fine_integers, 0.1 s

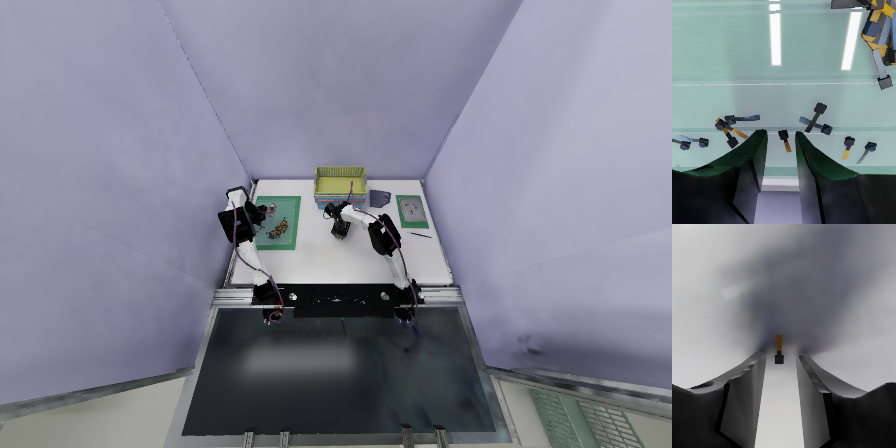R 320 -12 15, 14 -8 -99, -34 -94 2, 29. L 414 448 22, 1 -33 -94, -100 -3 0, 23. Camera -169 17 954, 52 -1 -85, -1 -100 1
31996,-1195,1518,30354,-5316,2360,2929,41361,44804,2215,20695,-20109,3505,2286

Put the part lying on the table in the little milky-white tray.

31986,-1204,1481,30349,-5315,2352,3066,41185,44689,1885,20678,-20070,3540,2302
